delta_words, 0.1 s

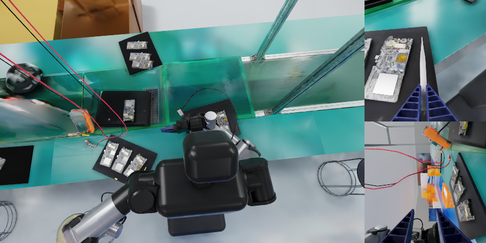R -124 1114 300, -100 0 -10, 0 100 0, 35. L -272 1228 9, 36 54 76, 90 0 -43, 9. Camera 1288, -1 95 30, 100 1 0

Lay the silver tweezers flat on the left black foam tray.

R left 7 down 2 near 2 tipaway 0 open 1 L tipaway 0 close 9
